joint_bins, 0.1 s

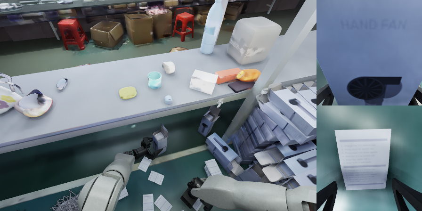R joints -35 -36 96 82 106 45 25, 346 -115 17, 2 1 -100, -70 71 -1, 75. L joints 31 4 -16 -7 6 -46 51, 623 66 79, 51 -84 -18, -85 -52 0, 87. Torso joints -67. Base. Head 0 49. Camera 158 60 992, 66 0 -75, 0 -100 0

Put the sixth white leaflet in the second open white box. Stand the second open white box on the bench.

128 128 128 128 128 128 128 215 128 127 128 129 128 128 128 249 128 128 128 128 128 128
